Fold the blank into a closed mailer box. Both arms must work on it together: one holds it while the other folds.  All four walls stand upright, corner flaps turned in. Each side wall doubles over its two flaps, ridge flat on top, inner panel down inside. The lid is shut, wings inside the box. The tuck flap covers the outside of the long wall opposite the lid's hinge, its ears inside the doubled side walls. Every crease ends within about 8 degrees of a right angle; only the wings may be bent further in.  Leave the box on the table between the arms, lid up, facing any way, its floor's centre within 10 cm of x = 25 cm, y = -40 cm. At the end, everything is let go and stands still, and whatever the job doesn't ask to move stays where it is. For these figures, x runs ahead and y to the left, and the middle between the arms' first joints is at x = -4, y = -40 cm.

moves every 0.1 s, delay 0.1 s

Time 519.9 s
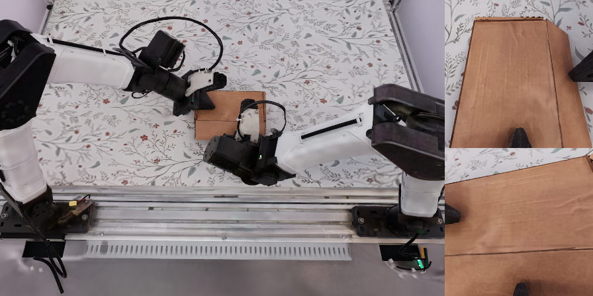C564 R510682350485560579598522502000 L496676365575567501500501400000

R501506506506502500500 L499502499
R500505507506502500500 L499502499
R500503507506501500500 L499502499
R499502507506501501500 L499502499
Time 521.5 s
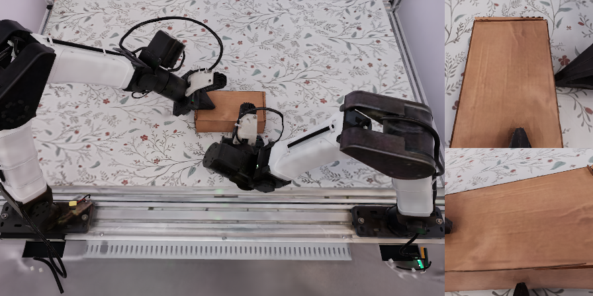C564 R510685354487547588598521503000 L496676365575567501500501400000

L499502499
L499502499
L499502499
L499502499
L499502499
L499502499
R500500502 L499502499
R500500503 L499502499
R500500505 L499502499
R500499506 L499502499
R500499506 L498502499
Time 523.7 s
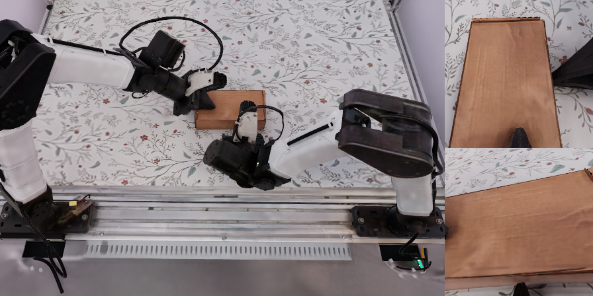C564 R510685356488546588598520502000 L496676365575566501500501400000

L499502499
L499502499
L499502499
L499502499
L499502499
R499499496 L499502499
R499497492 L499502499
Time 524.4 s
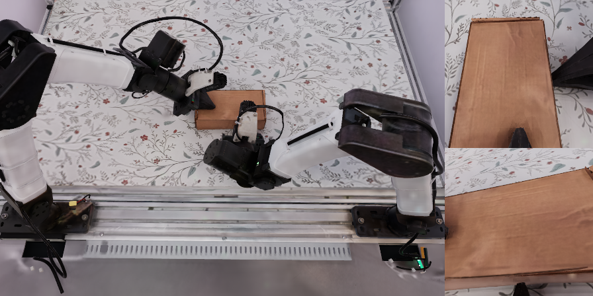C564 R510685356488547588598521503000 L496676365575566501500501400000

R499494486 L499499499
R499491479 L499495499
R499486472 L499488499
R498480467 L499480499
R498471466 L499470499
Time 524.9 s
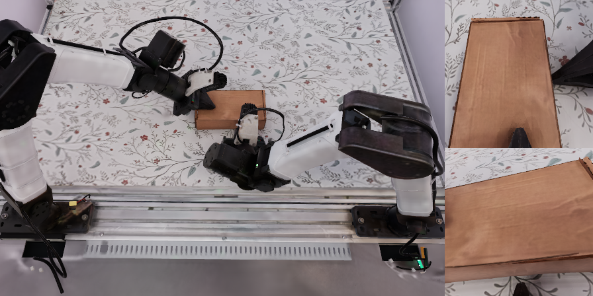C564 R511686353489549587598520502000 L496676365574567500500501400000

R499464470503501502500 L499461499
R501467480504502502500 L500461501
R503474487504502501500 L503462503504500497500
R505482491504502500500 L507462508507500494500
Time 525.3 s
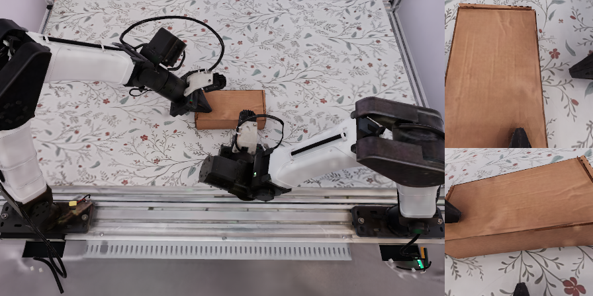C564 R509682346487550586598521502000 L494676362570571495500493400000

R505485492504501499500 L509462511508500493500
R503484493504500500500 L510462512509500492500
R501484493504500500500 L510461512509500492500
R500485493504500501500 L511462513510500491500
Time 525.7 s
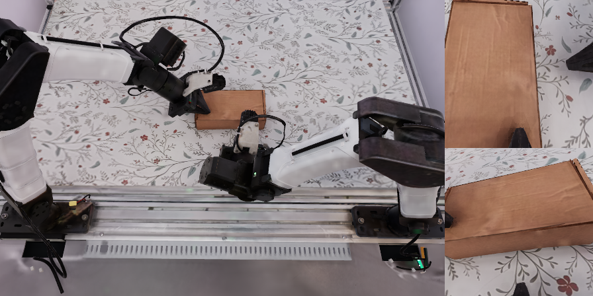C564 R511681346489549586598520501000 L493676361569572493500491400000

R501489495 L511465513510500491500
R501494498 L508476510507500493500
L505490507504500496500
R501501501 L503501504
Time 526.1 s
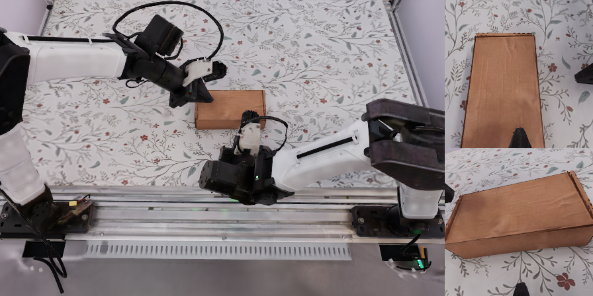C564 R510677344488546588598521502000 L495666364573568499500499400000

R500502501 L501504502
R500502501 L500505501
L500505500
L499506499
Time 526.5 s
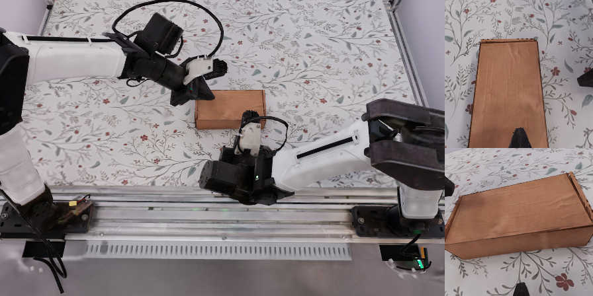C564 R511677344489546588598521502000 L496665365574567500500501400000

L499506498
L499506499
L499506498
R499502499 L499506499
R499502499 L499504498
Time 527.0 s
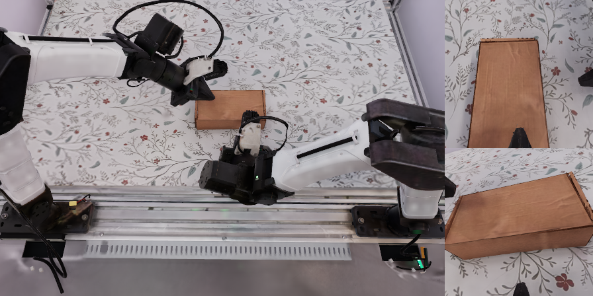C564 R511677344489546588598521502000 L496666365574567500500500400000

L499502499
hold
hold
hold
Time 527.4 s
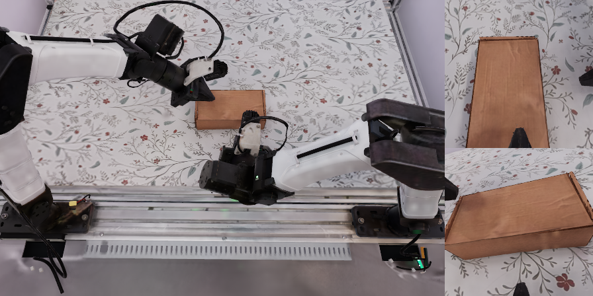C564 R510677344488546588598522502000 L496666365574567500500500400000

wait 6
R508497498500493499540 L483495498499500497540
R515493497500487498540 L466490498499500495540
R522488495501482498540 L452484498500500492540
R516477494502479501522 L448470502503500488522
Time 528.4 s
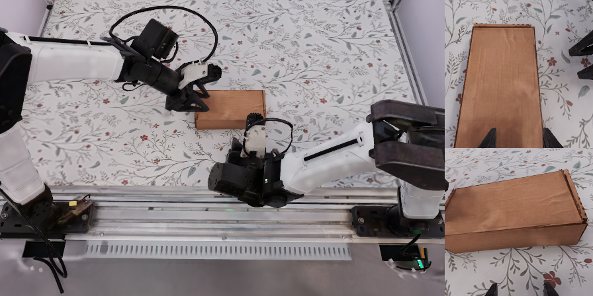C564 R516679343485547587598517507040 L490669363574567498501495400041

R517467494503472502518 L451472501505501483517
R524465493503465501508 L453484497505503481508
R531465492504459499500 L456504496504503479500
R529462491505456500500 L461514498504503477500
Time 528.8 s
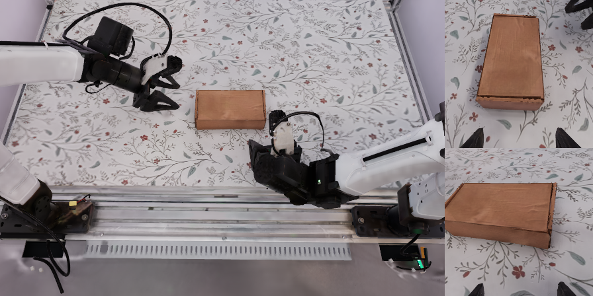C564 R528673341466547582594515530059 L472666364581558502506495400060

R516470493505458500500 L465516501506503474500
R508482494505462498500 L467518503508503473500
R502494494504465495500 L480510503508504479500
R504503492503466494500 L492497501509505485500
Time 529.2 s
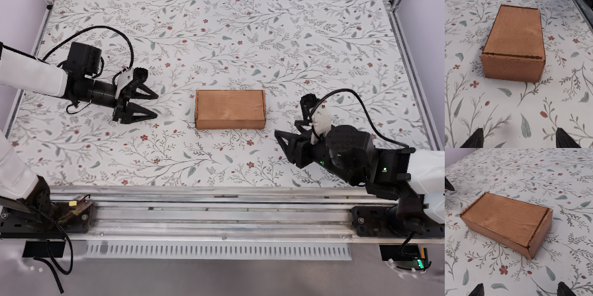C564 R538663343443542570581515557059 L459676364591541504509491401060

R505504493503467495500 L503485502510506491500
R506504495502467497500 L505485500508505494500
R505505496502467497500 L503489499506503496500
R505507495501466497500 L503491500505503497500
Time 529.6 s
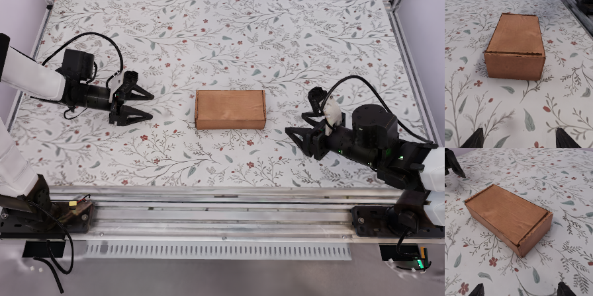C564 R544663348432544559568509572059 L457676365594534504506495400060

R503506493502465498500 L502492500504502497500
R501502494502465499500 L502494499502501498500
R500494497504465502500 L501496500
R500489500506465503500 L501497500
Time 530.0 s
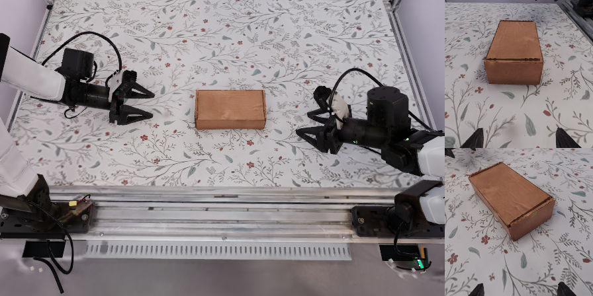C564 R550668350424550542552508585059 L458674365595531504504499400060

R501492501505467503500
R501496502504468503500
R501498502503470504500
R503499504503472504500 L500502498
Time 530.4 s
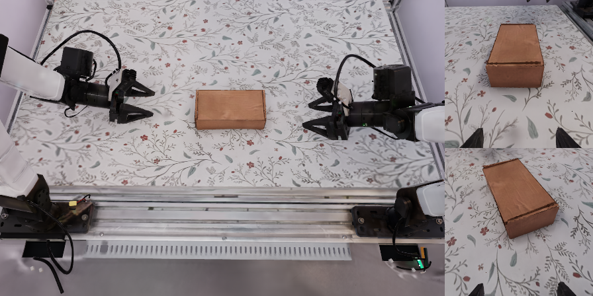C564 R553668356418551525532504595059 L458673365595530504504501400060

R501501507502475505500 L499502499
R499502510502477505500 L499502499
R497504513501478506500
R498505514500480506500
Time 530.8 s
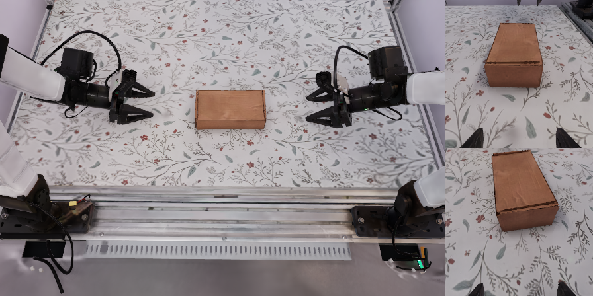C564 R554671363416553510512501599059 L458673365595531504504500400060

R498500507499485507500
R497495497498490508500
R496490489497494508500
R496488490497496509500
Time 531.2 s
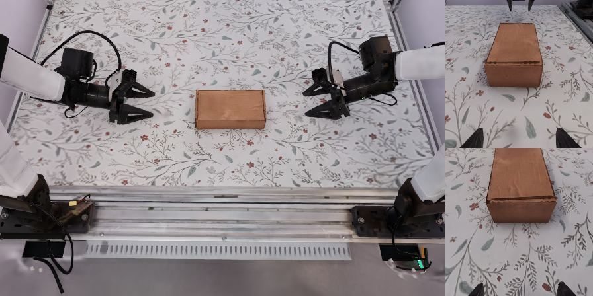C564 R555675368416554500499499600059 L458674365595531504504499400060

R496487494497498509500
R495487495497498509500
R496488497497499508500
R496490499498499506500
